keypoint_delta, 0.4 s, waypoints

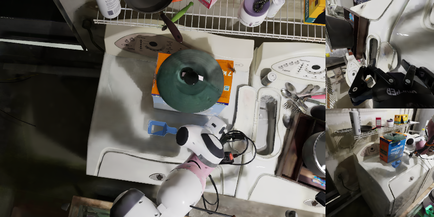R 309 1357 166, 71 70 5, -70 71 -5, 88. Camera 1401, 0 98 22, 100 0 0

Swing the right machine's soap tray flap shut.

R524505503502497503496503501
